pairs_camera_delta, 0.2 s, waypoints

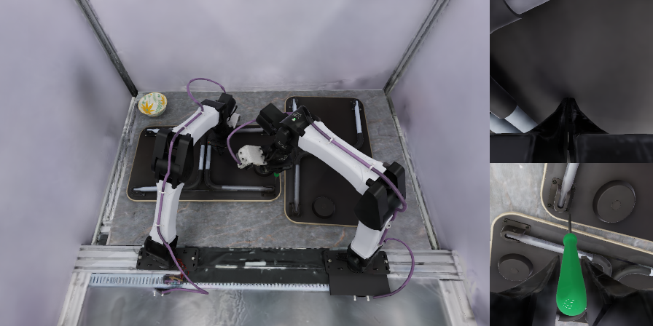R 98 15 856, -28 49 82, -29 -86 42, 21. L -95 -47 1075, 7 39 92, 93 31 -20, 0. Camera 944, -3 -47 -88

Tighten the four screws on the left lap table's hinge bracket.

R: position x=-1 y=+0 z=+1 rotation rx=-0.3 ry=+0.3 rz=-0.1 grip=-21 | L: position x=+0 y=+12 z=+22 rotation rx=-1.0 ry=-0.3 rz=+0.2
